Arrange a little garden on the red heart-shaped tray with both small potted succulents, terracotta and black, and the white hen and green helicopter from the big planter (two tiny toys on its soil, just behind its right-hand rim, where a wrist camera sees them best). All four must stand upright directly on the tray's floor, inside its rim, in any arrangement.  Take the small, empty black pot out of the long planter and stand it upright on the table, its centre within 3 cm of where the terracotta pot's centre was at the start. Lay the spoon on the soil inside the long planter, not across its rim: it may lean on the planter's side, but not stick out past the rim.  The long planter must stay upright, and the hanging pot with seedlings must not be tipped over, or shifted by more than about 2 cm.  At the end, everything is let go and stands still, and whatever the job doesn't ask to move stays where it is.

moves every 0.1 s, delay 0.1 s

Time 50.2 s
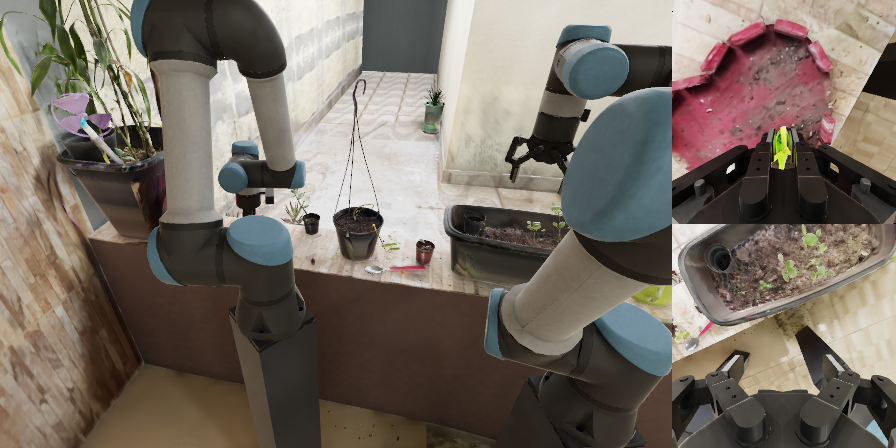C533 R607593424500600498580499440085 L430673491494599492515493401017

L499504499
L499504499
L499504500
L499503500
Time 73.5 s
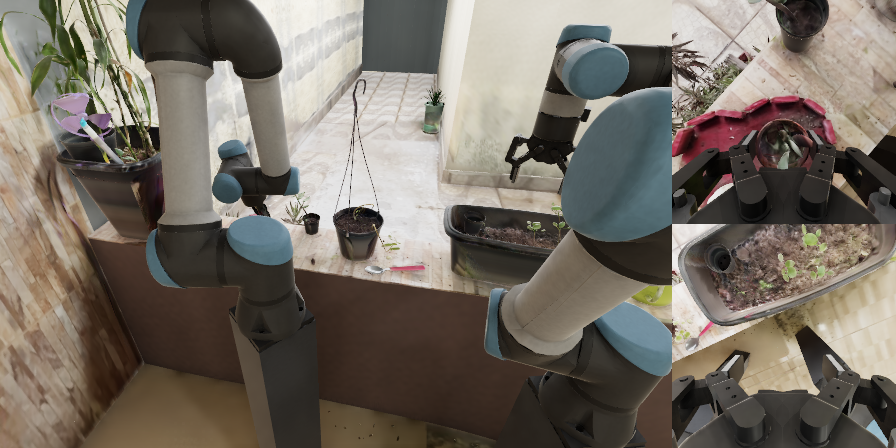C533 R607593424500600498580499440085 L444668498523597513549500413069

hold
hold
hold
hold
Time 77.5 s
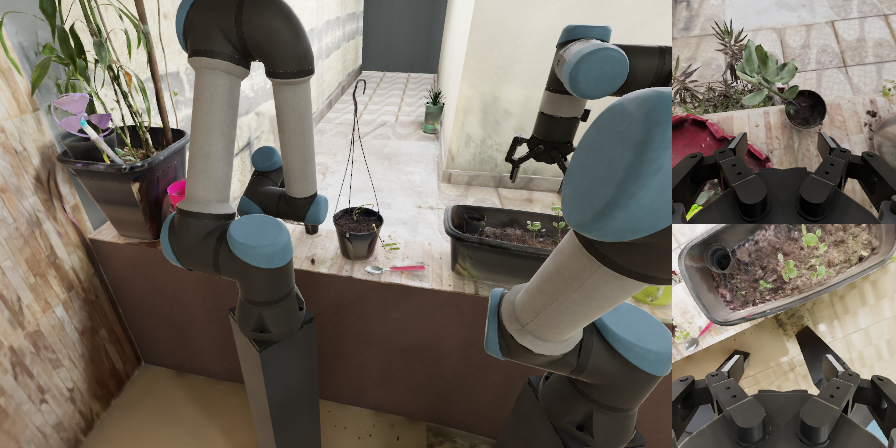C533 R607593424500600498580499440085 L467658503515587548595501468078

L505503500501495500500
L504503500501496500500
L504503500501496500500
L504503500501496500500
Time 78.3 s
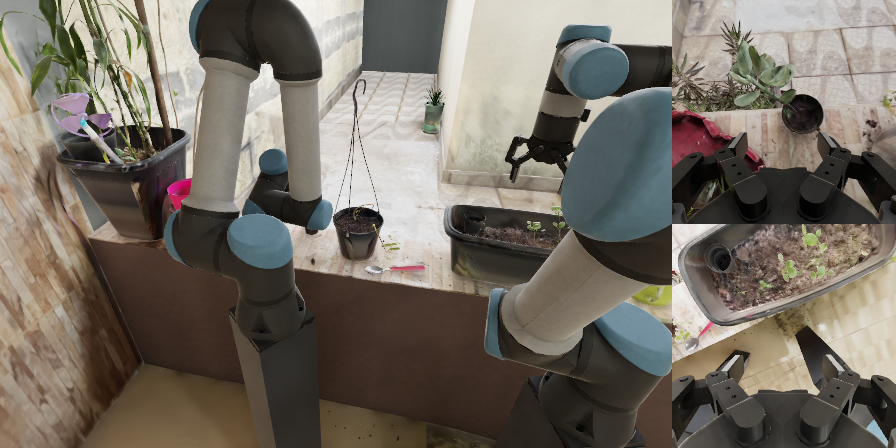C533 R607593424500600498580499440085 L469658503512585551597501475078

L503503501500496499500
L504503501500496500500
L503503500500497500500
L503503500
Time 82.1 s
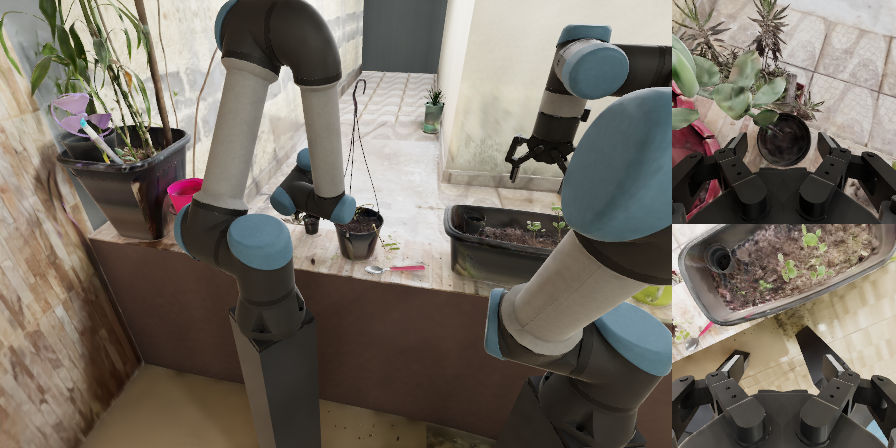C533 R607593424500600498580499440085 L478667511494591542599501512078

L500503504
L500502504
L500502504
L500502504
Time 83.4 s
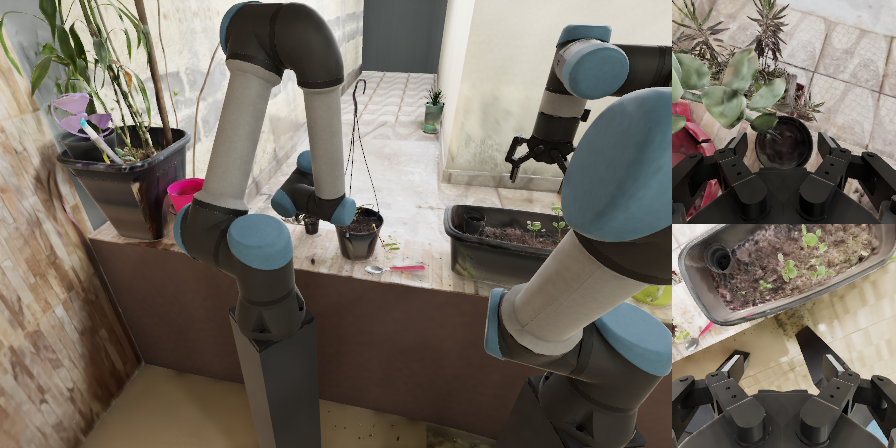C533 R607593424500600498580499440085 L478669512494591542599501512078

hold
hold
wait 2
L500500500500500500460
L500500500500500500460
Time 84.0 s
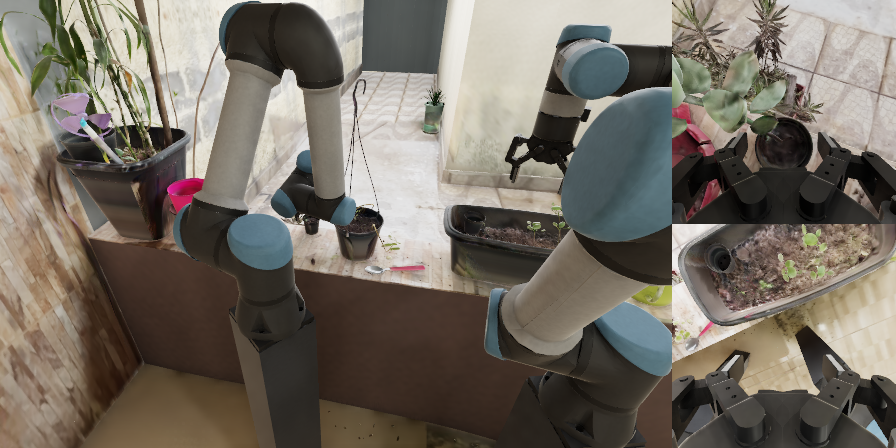C533 R607593424500600498580499440085 L478669512494591542599500512078

L500500500500500500460
hold
L500500500500500500460
L500500500500500500460
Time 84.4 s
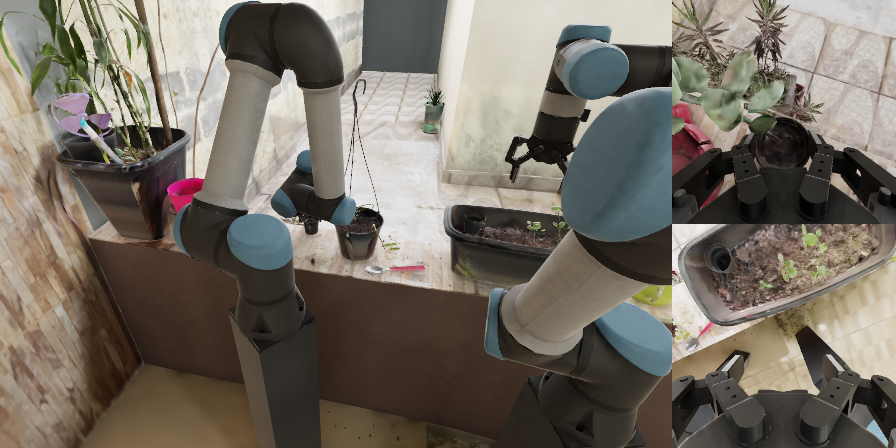C533 R607593424500600498580499440085 L478669512494591542599500512054

L500500500500500500460
L500500500500500500460
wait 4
L500492500
L500485500500499500490
L497472503500496500490
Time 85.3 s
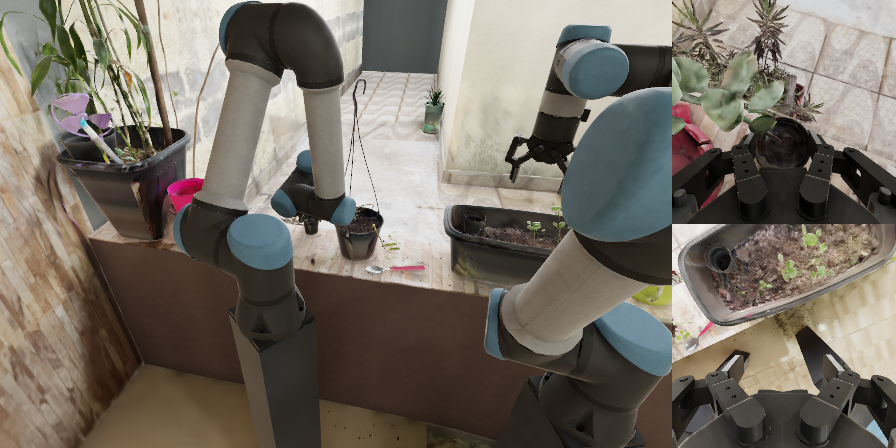C533 R607593424500600498580499440085 L478668512494591542599500512054

L494462507500492499490
L484454514500489499490
L476450520500486499490
L466449522501485500490
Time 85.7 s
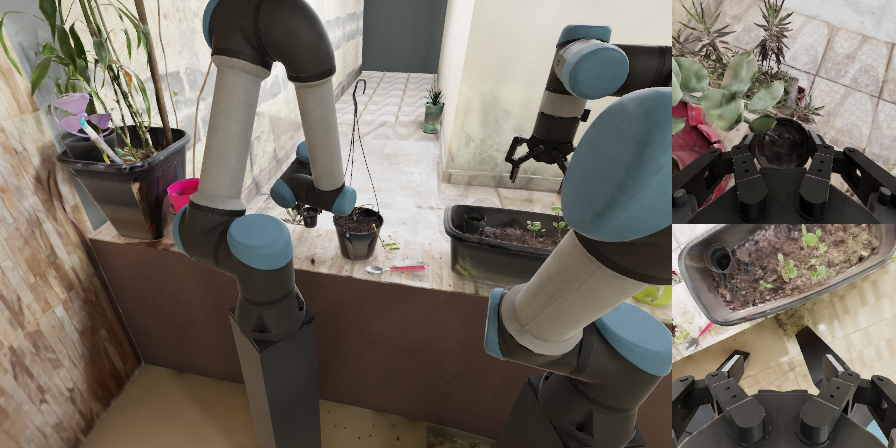C533 R607593424500600498580499440085 L476660514492591541598500519054

L458449522501485500490
L465461517501488501490
L475473511500492500490
L485483506500495500490
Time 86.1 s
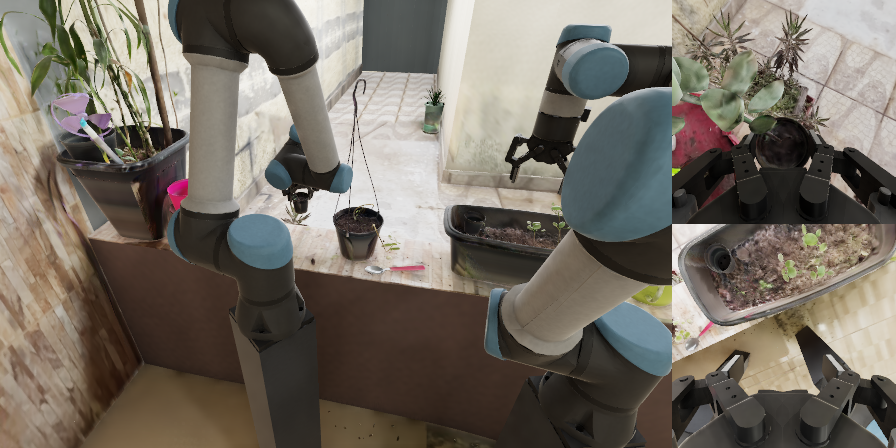C533 R607593424500600498580499440085 L467650519487591540596500530054

L493490503
L497494502
L499496501
L499497501
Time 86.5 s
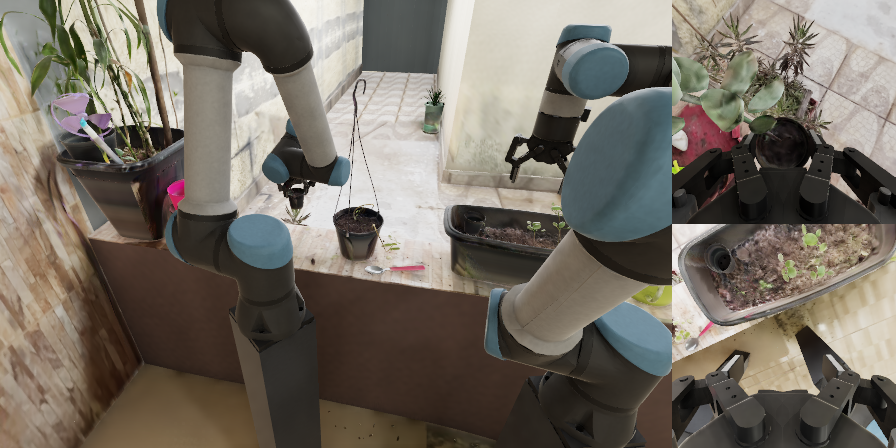C533 R607593424500600498580499440085 L465648520486591540595500532054

L500498501
hold
hold
hold
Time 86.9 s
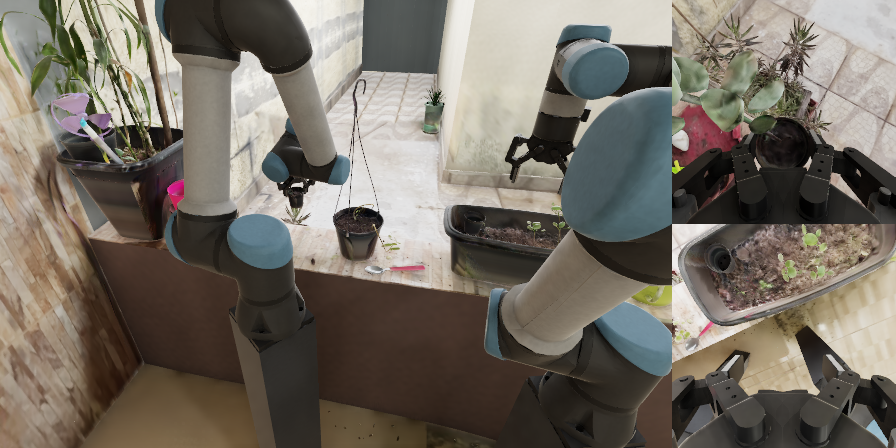C533 R607593424500600498580499440085 L465647520486591540595500532054

hold
L476506501501491500490
L422516499502472501490
L370527491503453501490
L381525490502457501490
L384525484502458501490
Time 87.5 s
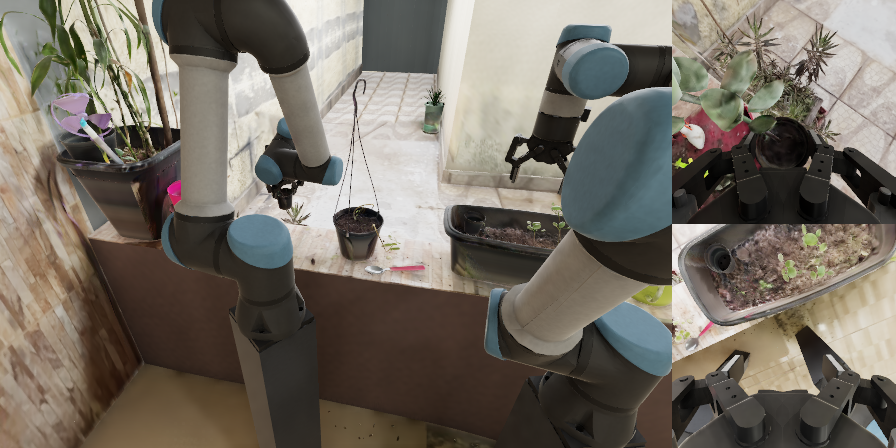C533 R607593424500600498580499440085 L446650520477590537584500554054

L421517486502471500490
L450512490501482500490
L472508494501490500490
L486505496500495500490
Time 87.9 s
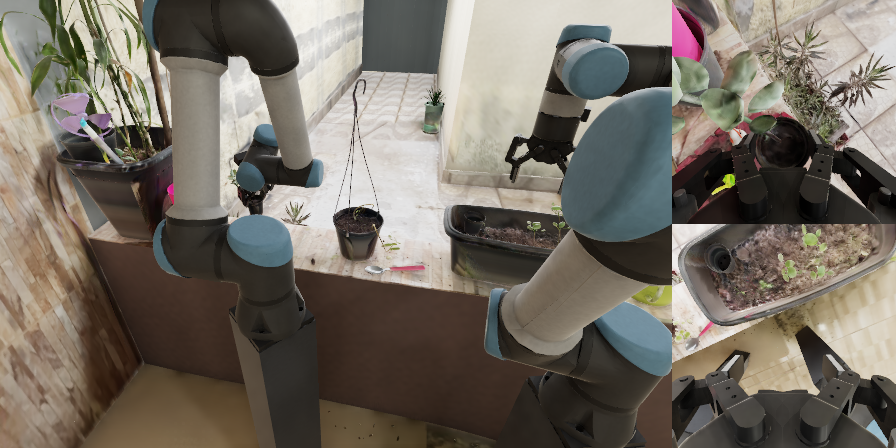C533 R607593424500600498580499440085 L428654517469589532570499572054

L494503498
L497503499
L499502499
L500502499
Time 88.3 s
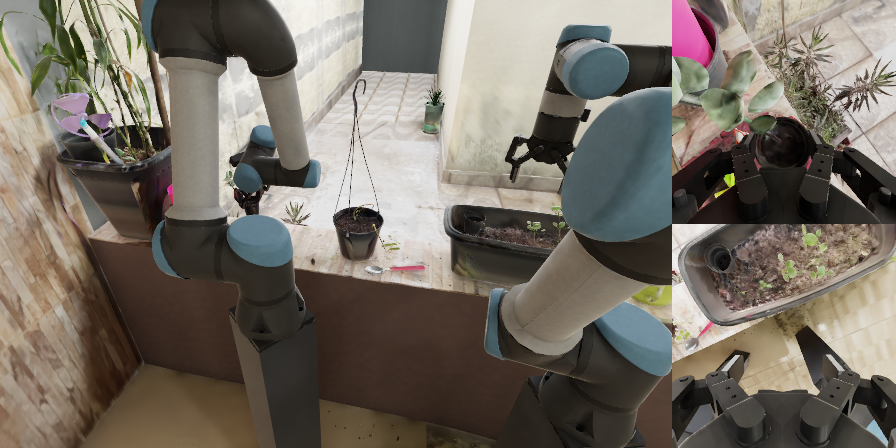C533 R607593424500600498580499440085 L426654517468589532568499573054

hold
hold
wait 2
L501504497499492500490
L501508495498485500490
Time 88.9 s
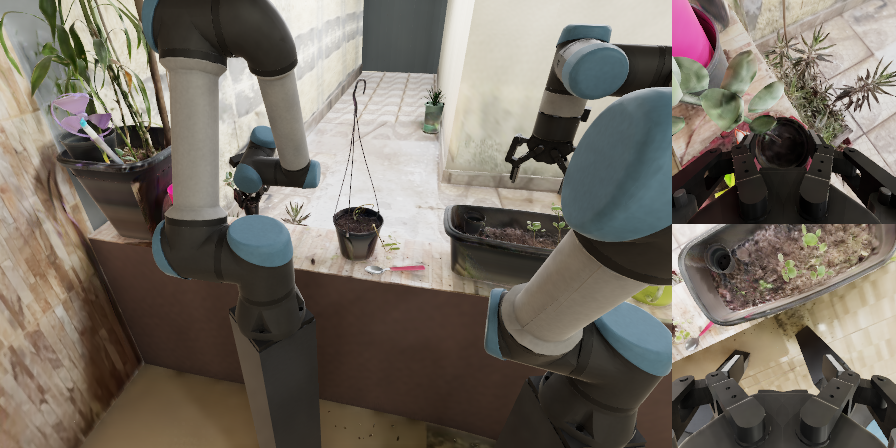C533 R607593424500600498580499440085 L426655516468589531568499574054

L501507495499485500490
L501509494499485500490
L502510495499486499490
L502511495499487499490
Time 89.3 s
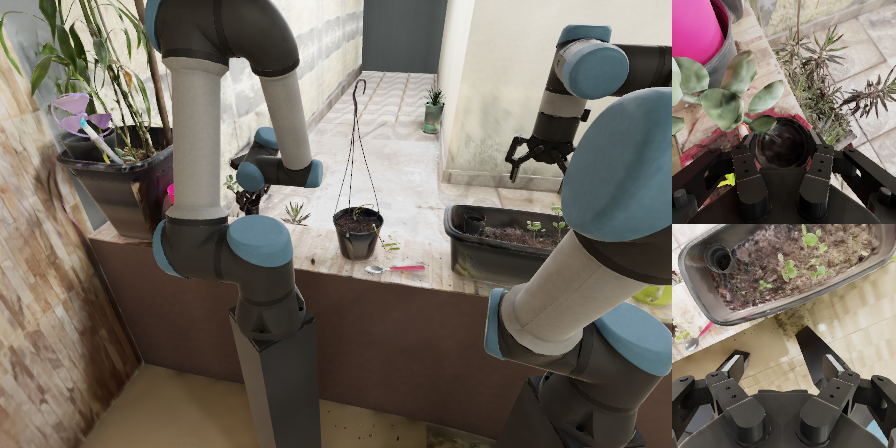C533 R607593424500600498580499440085 L426657515464590526558500582054

L502512495499488499490
L502511495499489499490
L502510495499490499490
L502509497500493499490
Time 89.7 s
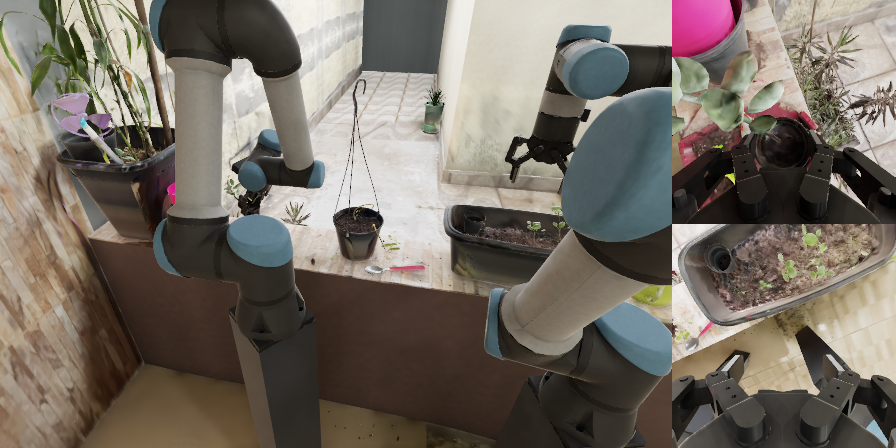C533 R607593424500600498580499440085 L427660513463590521549500587054

L501509498500495500490
L501508499500497500490
L501508500
L501507501
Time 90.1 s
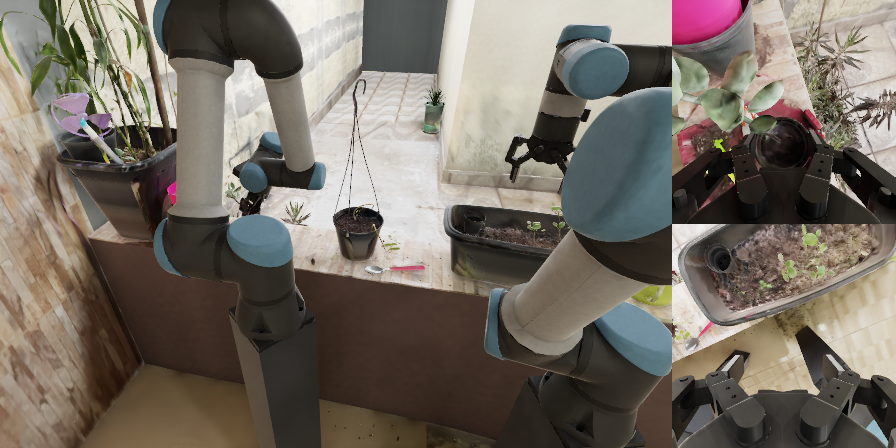C533 R607593424500600498580499440085 L427662513462591519546501589054

L501506501500499500490
L501505502
L501504502
L501504502501499500490
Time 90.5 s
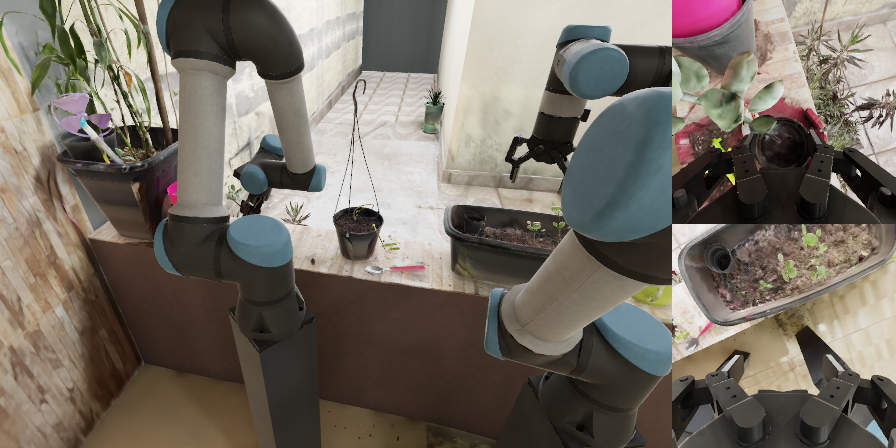C533 R607593424500600498580499440085 L427664512462591518545501589054

L501504501
L500504501
L500504501
L500504500500499499490
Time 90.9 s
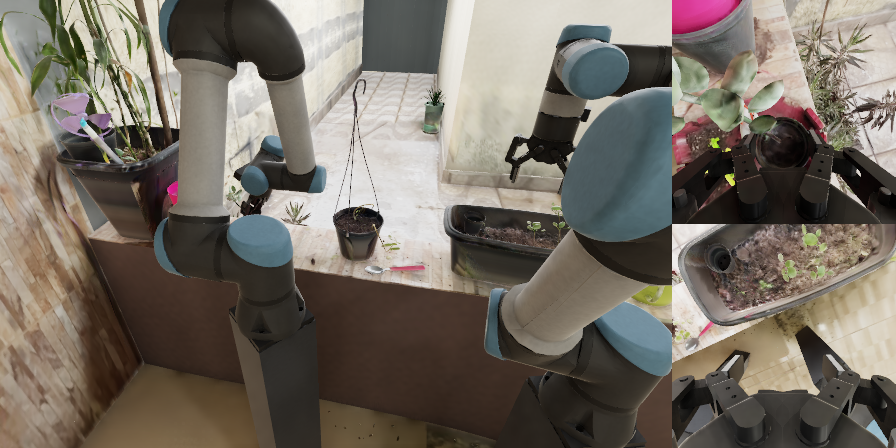C533 R607593424500600498580499440085 L427665513462590519545500589054

L500504500
L500504500
L500504500
L500504500
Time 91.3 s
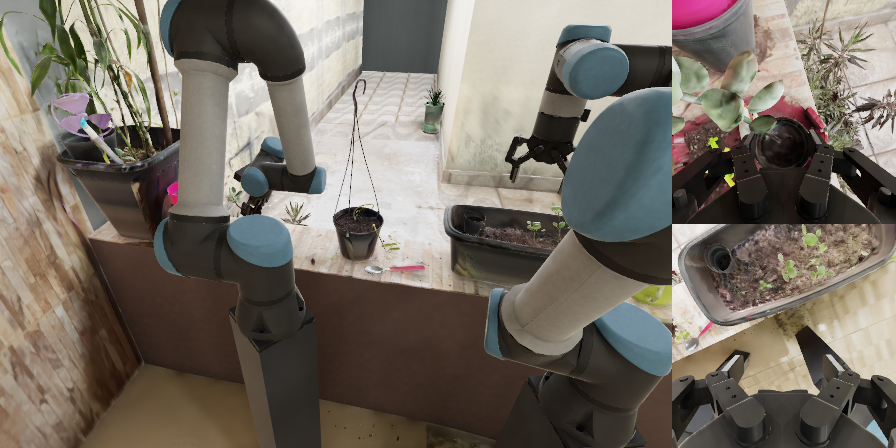C533 R607593424500600498580499440085 L427666513462591518544501590054

L500503501
L500502501
hold
hold
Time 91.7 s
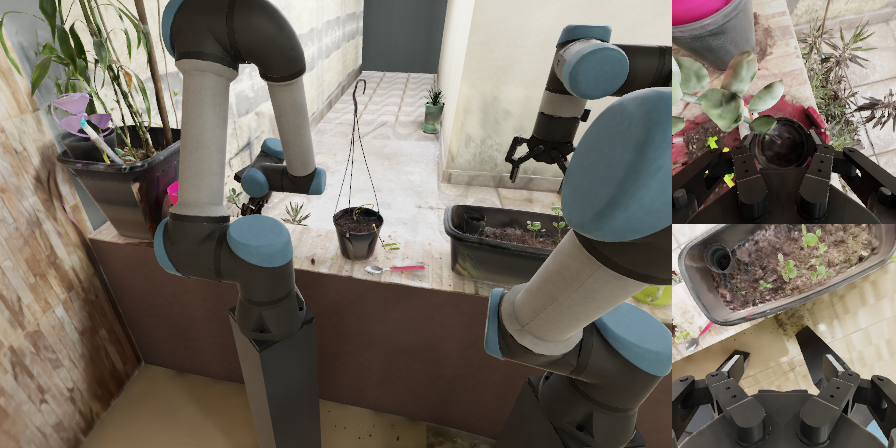C533 R607593424500600498580499440085 L427666513462591518544501590054

hold
hold
L500500501501499500521
L500500500500499500521
L500500500500499500521
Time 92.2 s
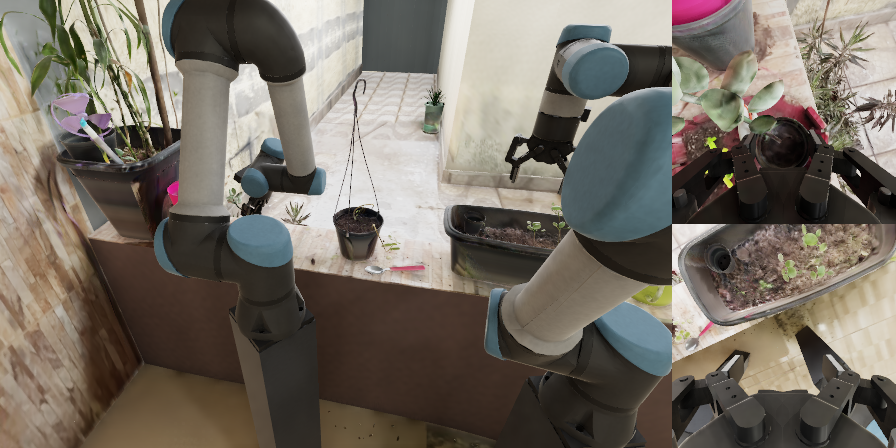C533 R607593424500600498580499440085 L427666513462591518544500590054

L500500500500500500521
L500500500500500500517
hold
hold
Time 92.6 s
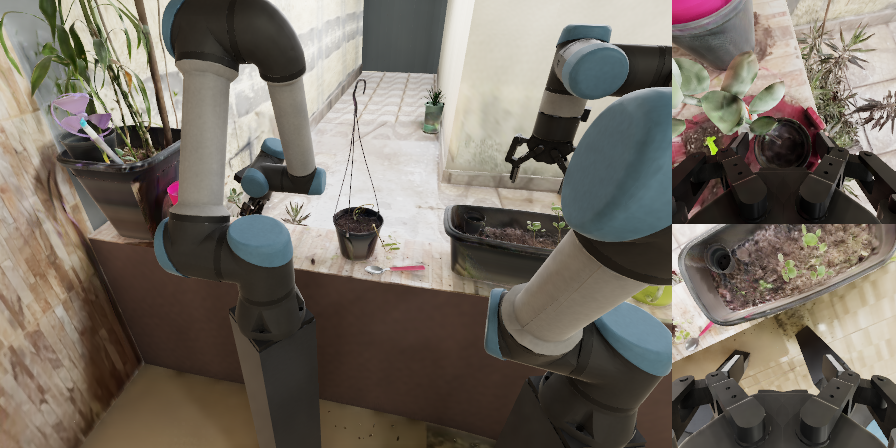C533 R607593424500600498580499440085 L427666513462591518543500590075

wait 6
L504491498
L508483496
L514467493
L519454490
L525440489
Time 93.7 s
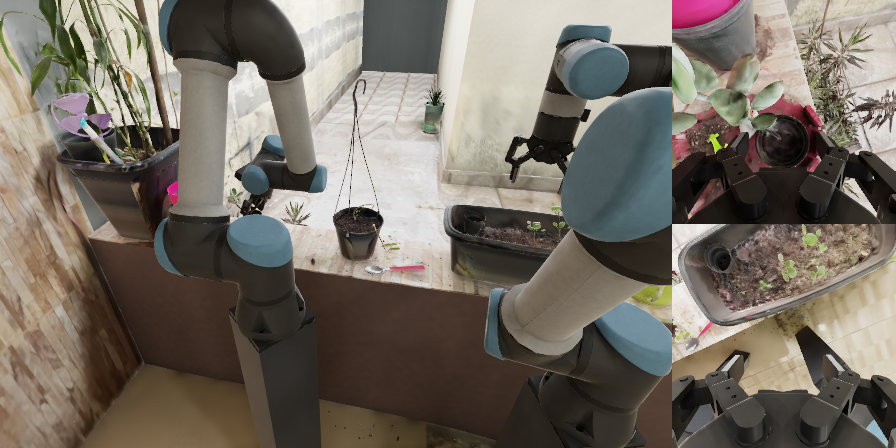C533 R607593424500600498580499440085 L429662512462591518544500590075

L530430488
L533424488
L535420488
L527437491
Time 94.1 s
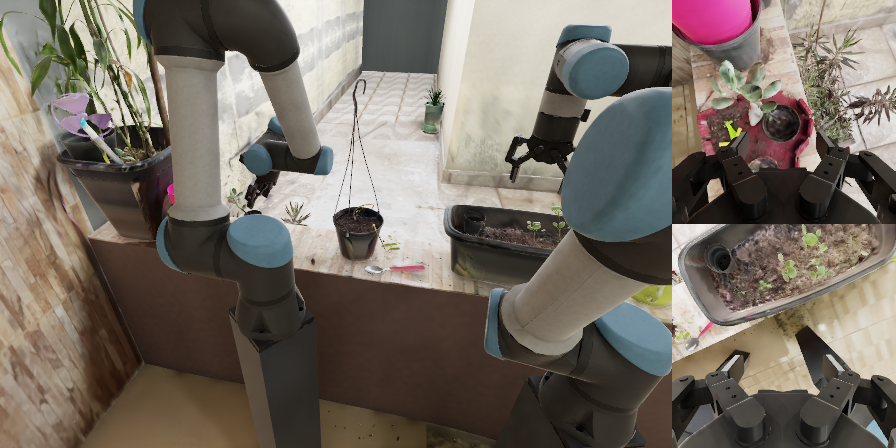C533 R607593424500600498580499440085 L436646509462591518544500590075

L519456494
L511473496
L506485498
L503492500
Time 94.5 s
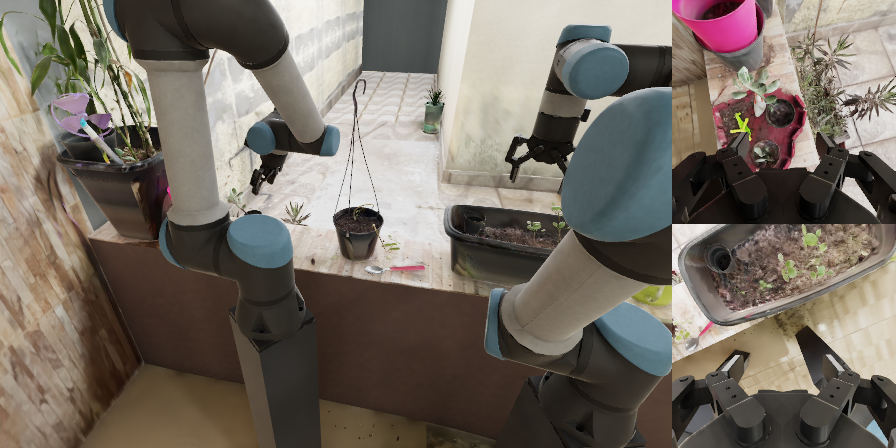C533 R607593424500600498580499440085 L441636508462591518544500590075

L502495501
L501497501
L501498501
hold
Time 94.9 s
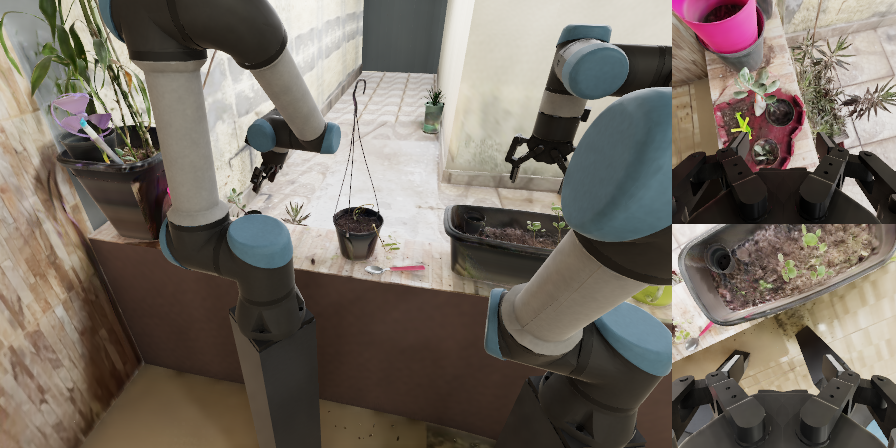C533 R607593424500600498580499440085 L441634508462591518543500590075

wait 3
R498503504500497500500
R493510517499488499500
R483522534498475497500
R468538554497459496500
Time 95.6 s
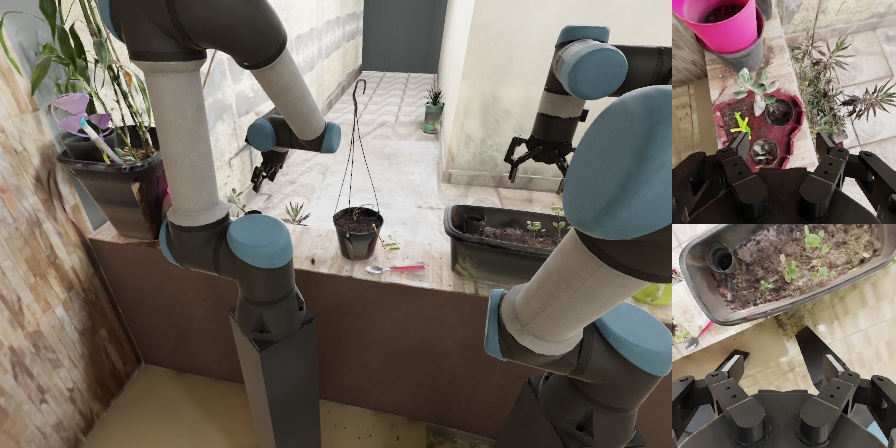C533 R606595426501600498583498444085 L441634508462591518543500590075

R449556570496445494500
R427574578495433493500
R437563562496445494500
R420575559496441494500
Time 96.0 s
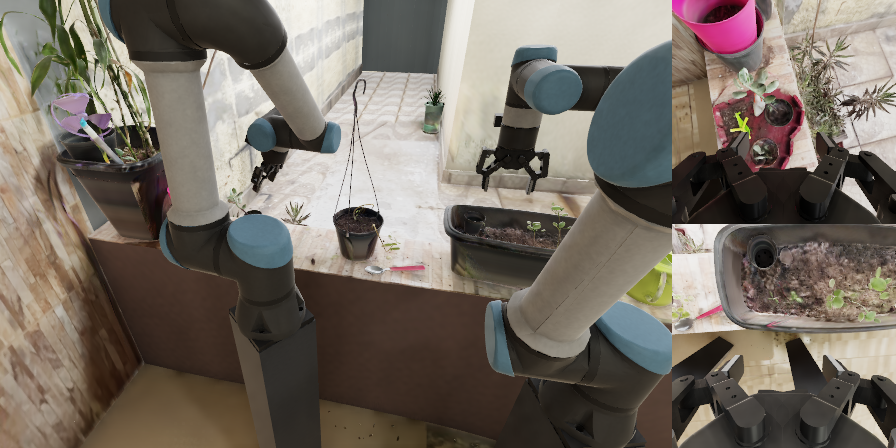C533 R595608443507600496599492487085 L441634508462591519543500590075

R406585550495438493500
R423570537496451494500
R412579529496447494500
R410581519496449494500
